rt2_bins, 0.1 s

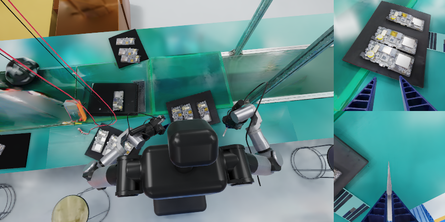R 230 -369 82, 2 -2 -100, -55 -84 0, 9. L 297 39 115, 43 -72 -55, -86 -51 0, 41. Camera 0 55 1288, 30 -2 -95, -9 -100 -1

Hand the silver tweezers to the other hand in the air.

0 130 136 131 128 129 124 255 128 128 128 128 128 128 156
